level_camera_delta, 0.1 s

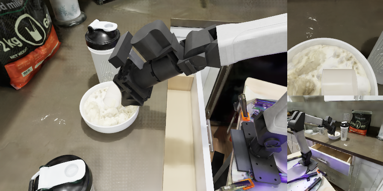R -46 424 360, -75 64 17, 21 -1 98, 32. Camera 493, 0 75 66, 100 0 0

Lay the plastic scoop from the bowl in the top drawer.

R500500500500500500498
